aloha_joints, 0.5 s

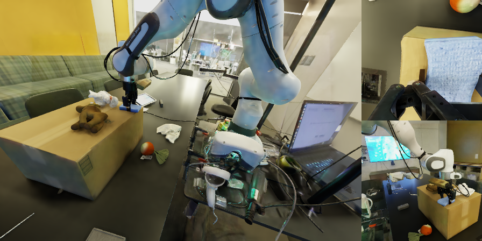R joints 24 33 -25 -110 20 140 -23, 629 12 273, 0 0 -100, -20 98 0, 63. Camera 198 563 625, 17 -84 -52, -95 -28 15
[0.426, 0.574, -0.428, -1.913, 0.346, 2.435, -0.409, 0.74]

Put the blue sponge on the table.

[0.423, 0.597, -0.431, -1.880, 0.359, 2.418, -0.416, 0.22]
